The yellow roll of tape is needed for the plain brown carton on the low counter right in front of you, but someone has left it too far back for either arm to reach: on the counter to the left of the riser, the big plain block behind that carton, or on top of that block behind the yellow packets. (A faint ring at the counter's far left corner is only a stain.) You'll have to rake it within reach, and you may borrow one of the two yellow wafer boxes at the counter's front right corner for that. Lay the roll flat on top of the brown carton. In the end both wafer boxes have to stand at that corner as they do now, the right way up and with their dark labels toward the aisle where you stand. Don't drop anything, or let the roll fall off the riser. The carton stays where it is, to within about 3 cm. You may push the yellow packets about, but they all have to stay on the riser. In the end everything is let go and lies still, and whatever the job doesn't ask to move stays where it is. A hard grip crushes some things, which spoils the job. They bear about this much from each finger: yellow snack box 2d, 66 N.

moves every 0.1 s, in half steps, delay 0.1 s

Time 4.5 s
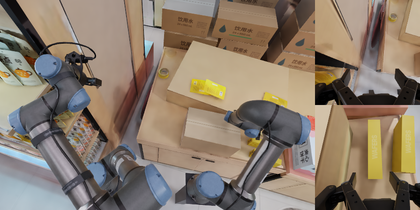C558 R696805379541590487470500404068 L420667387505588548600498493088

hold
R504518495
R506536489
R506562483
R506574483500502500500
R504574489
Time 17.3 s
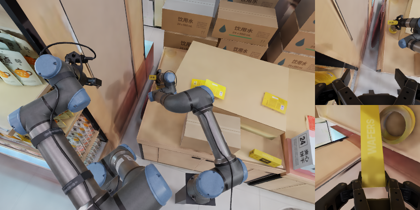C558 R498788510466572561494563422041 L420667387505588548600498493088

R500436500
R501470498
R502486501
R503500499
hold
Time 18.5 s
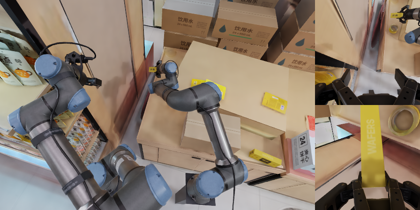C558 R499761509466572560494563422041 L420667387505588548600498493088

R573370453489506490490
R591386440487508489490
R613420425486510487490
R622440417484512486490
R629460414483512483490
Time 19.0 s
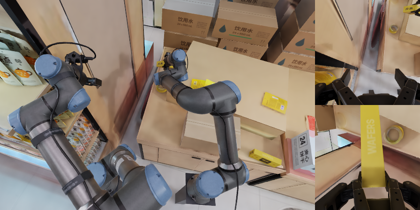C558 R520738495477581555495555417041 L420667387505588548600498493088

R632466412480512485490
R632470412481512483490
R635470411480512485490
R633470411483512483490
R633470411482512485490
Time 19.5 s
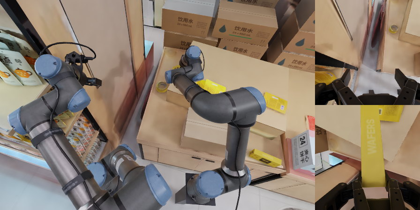C558 R550730475492590543492542410041 L420667387505588548600498493088

R633472411483514483490
R633472411481514483490
R633478409483512483490
R635482409482512485490
R635494409482512485490
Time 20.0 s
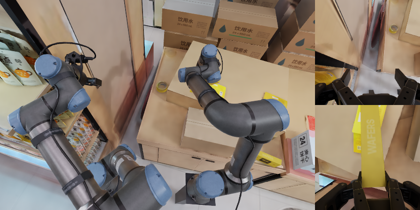C558 R580724455508595530488531406041 L420667387505588548600498493088

R635498409482512485490
R633508409482510485490
R633512409482510485490
R633522411482510485490
R633528411484510486490
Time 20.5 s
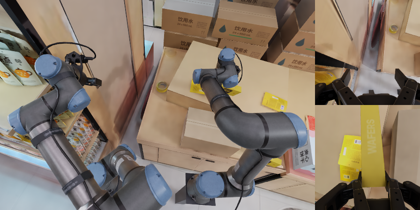C558 R608725436520597516483520404041 L420667387505588548600498493088

R631538410486510487490
R628546411486510487490
R625556414485510488490
R624562416487508489490
R619576419487508489490
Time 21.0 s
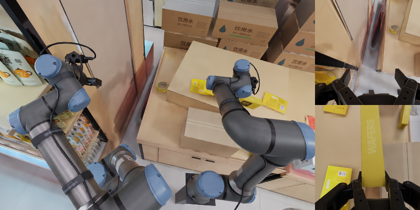C558 R640736415531595502476510403041 L420667387505588548600498493088

R617582420489508490490
R611590424488508492490
R609594424488506492490
R606604427490506492490
R601610429490506492490
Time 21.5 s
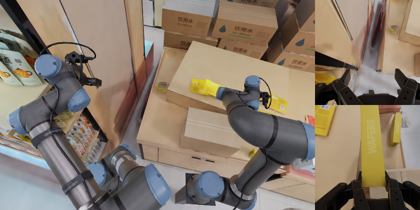C558 R663753399537593494472505404041 L420667387505588548600498493088

R595616434491504495490
R593618435491504495490
R587624437493504495490
R585626438493504495490
R577620444495502496490
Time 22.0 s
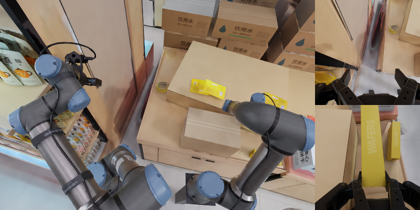C558 R686781384542590487468500405041 L420667387505588548600498493088

R573610449495502496490
R553582463
R539560473496502499490
R517530487
R508514494
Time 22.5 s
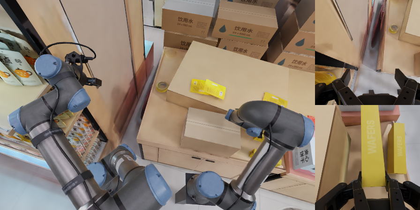C558 R698799376543589484467499406041 L420667387505588548600498493088

hold
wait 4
R500520500
R500538500499500497490
R500570500
R500588500498500495490
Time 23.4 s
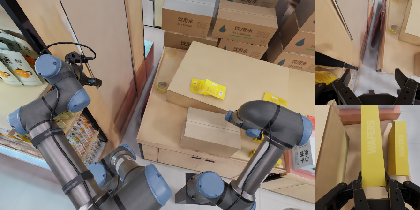C558 R698805375544588483467498406041 L420667387505588548600498493088

R500596500
R499586502499500496490
R499566502
R500550500
R500528500
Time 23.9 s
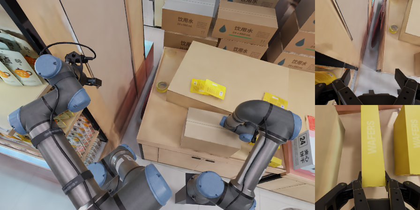C558 R698822375546587483467498406041 L420667387505588548600498493088

R500518500
R500508500500500500527
R500506500500500500527
R500502500500500500527
R500502500500500500520
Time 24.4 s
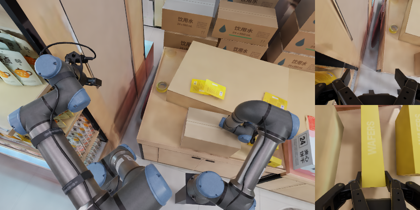C558 R698825375546587483467498406053 L420667387505588548600498493088

R500500500500500500509
hold
hold
R500480500
R500462500
R500418500
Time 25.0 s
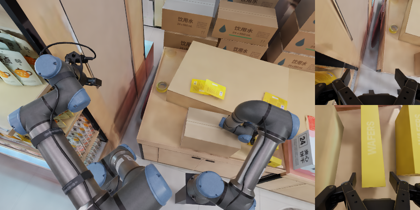C558 R698823375546587482467498406068 L420667387505588548600498493088

R500390500
R494356504
R491348507500496500500
R468348525498486499500
R449358537497478501500
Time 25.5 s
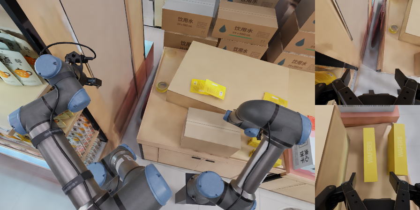C558 R696793377546587483470498405068 L420667387505588548600498493088

R415388562497468501500
R399412573497460503500
R379452587494452504500
R374470588494450504500
R369488592494450504495
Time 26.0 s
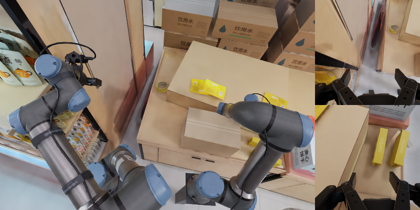C558 R673775393548588495501494400068 L420667387505588548600498493088

R371488591496450505495
R370490593494450504495
R371490591496450505500
R369492592495450502500
R369492590496448505500
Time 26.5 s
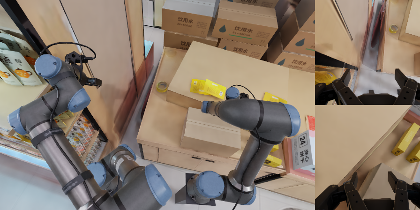C558 R647774412544589508536491407063 L420667387505588548600498493088

R369492592494448504500
R370492593494448504500
R370492594494450504495
R369494592494450504495
R369494592494450504494
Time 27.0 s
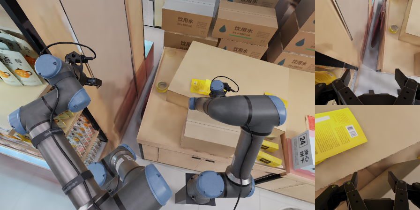C558 R617772433535591521570489429060 L420667387505588548600498493088

R369494590494450504500
R369494590494450504500
R369494590494448504500
R369496590494448504500
R369494590494448504500
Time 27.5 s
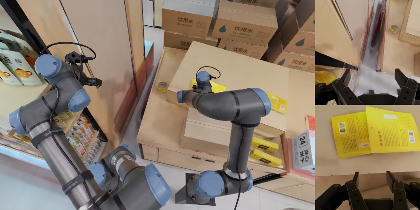C558 R587770454522593529592489463057 L420667387505588548600498493088

R367494589494450504500
R367494589494450504500
R370496588494450504495
R369496590494448504495
R370496588494448504495
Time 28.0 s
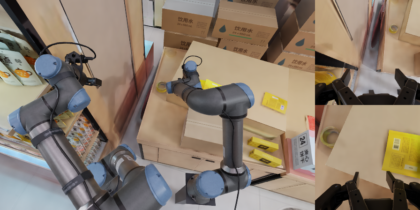C558 R555769477505595530599492507052 L420667387505588548600498493088

R368494588494450504500
R368502588494450504500
R368508588495450502500
R375534586495450502500
R379552581494452504500
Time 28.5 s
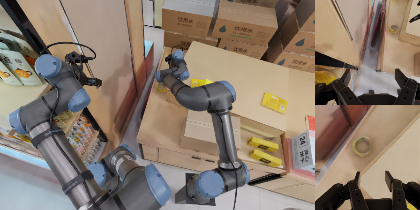C558 R525770497492596526589496545052 L420667387505588548600498493088

R398590568494460504500
R410610558495466502500
R440638538497478501500
R457644527497484501500
R479644512499492502500
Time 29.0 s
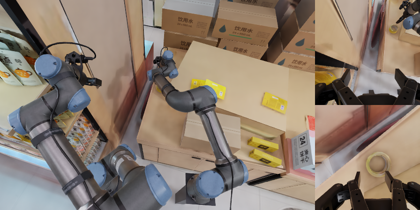C558 R508792509484597520576499565052 L420667387505588548600498493088

R487632506
R498600499
R498572499
R498532499
R498514499
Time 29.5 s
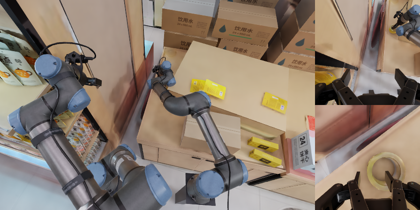C558 R506817510483597519574500567052 L420667387505588548600498493088

hold
hold
R496516499
R494532498
R492556497
R493566495
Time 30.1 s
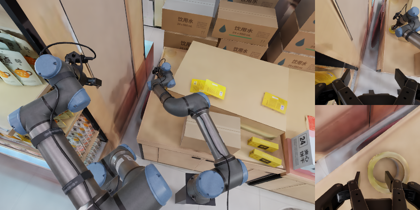C558 R506822510483597519574500567052 L420667387505588548600498493088

R495566496
R496560499
R498550499
R500544500
R500524500500500500460
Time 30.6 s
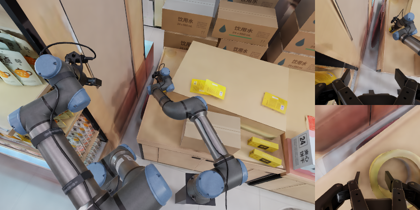C558 R505835509483597519574500567052 L420667387505588548600498493088

R500510500500500500460
R500500500500500500460
R501502498498500499464
R500498500500500500479
R500500500500500500484
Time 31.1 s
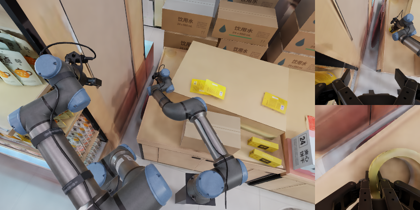C558 R505836509483597519574500567016 L420667387505588548600498493088

R501502498500500500484
R500498500500500500484
hold
hold
hold
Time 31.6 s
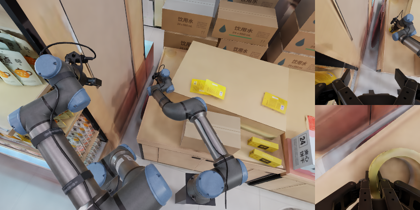C558 R505836509483597519574500567016 L420667387505588548600498493088

hold
R499478502
R499458502
R499416502
R500388500
R500356500
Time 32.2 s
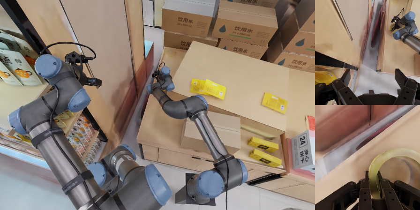C558 R505824509483597519574500567016 L420667387505588548600498493088

R499344502
R504338495
R508342488
R525350464500496500490
R539358448500492500490
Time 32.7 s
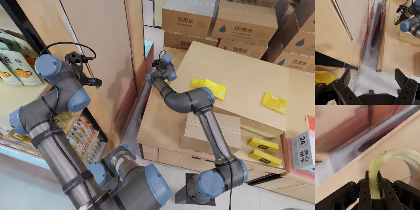C558 R506790507483597519574500567016 L420667387505588548600498493088

R561384415500488500490
R572404402500486500490
R585438383500484500490
R586454380500484500490
R590470375502484501490
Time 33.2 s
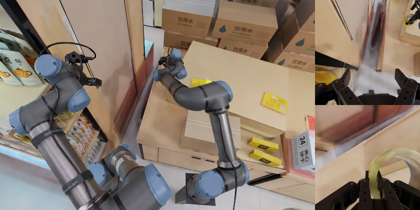C558 R521771487482597517567500574016 L420667387505588548600498493088

R590474375502482501490
R590476375502482501490
R591476373500482500490
R591476373500484500490
R591478373500484500490
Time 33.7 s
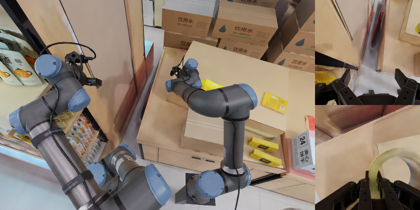C558 R543765455479597514555500584016 L420667387505588548600498493088

R590478375500484500490
R590478375500482500490
R590480375502482501490
R591486373502484501490
R591496373500486500490
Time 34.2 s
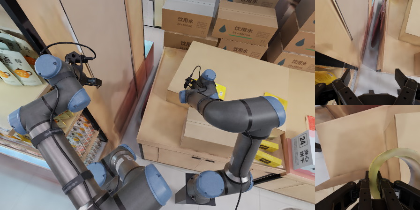C558 R564761425477597511543500590016 L420667387505588548600498493088

R591502373500488500490
R591512373500488500490
R593518373502490501490
R590528375500492500490
R589532377500494500490
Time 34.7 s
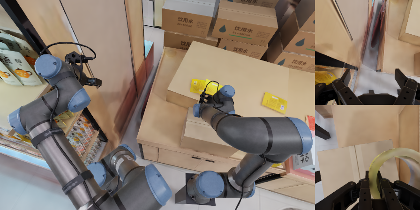C558 R583763399477597509536500593016 L420667387505588548600498493088

R582534385500494500490
R577532393500494500490
R555524422
R541516444500496500490
R517506476
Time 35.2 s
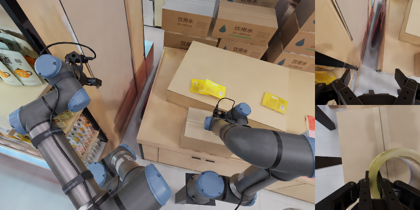C558 R600770375476597508532500595016 L420667387505588548600498493088

R508502490
hold
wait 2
R500512500
R500526500
R500534500
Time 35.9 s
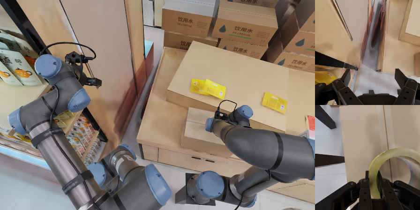C558 R601771374476597508531500595016 L420667387505588548600498493088

R500532500
R500522500
R501516498
R501508498499500502532
R501506498499500502532
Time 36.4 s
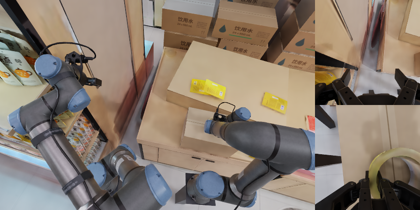C558 R601777373476597508531500595016 L420667387505588548600498493088

R500502500500500500532
R499502502500500500523
R499502502500500500511
hold
hold
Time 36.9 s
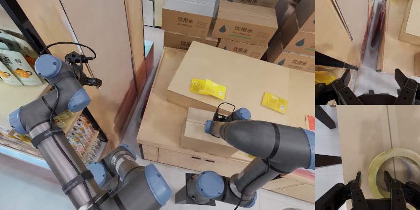C558 R601777373475597508531500595048 L420667387505588548600498493088

hold
R502478501
R500456500
R500406500
R500378500
R501354503
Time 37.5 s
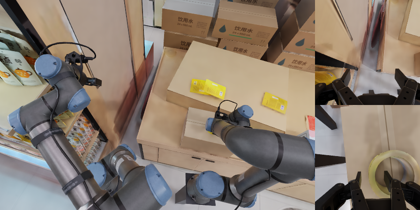C558 R601764373475597508531500595048 L420667387505588548600498493088

R501356503
R500386500
R500418500
R500464500
R499482502
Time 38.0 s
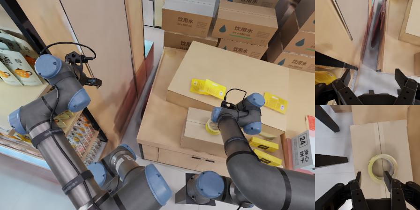C558 R601741374476597508531500595048 L420667387505588548600498493088

hold
hold
hold
hold
hold
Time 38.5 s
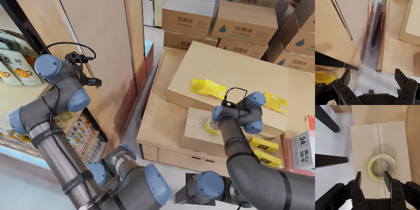C558 R601741374476597508531500595048 L420667387505588548600498493088

hold
hold
hold
hold
hold
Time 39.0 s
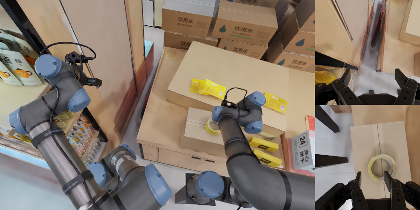C558 R601740374475597508531500595048 L420667387505588548600498493088

hold
hold
hold
hold
hold
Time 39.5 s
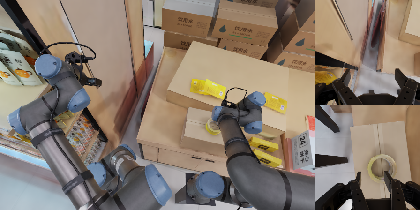C558 R601740374475597508531500595048 L420667387505588548600498493088

done
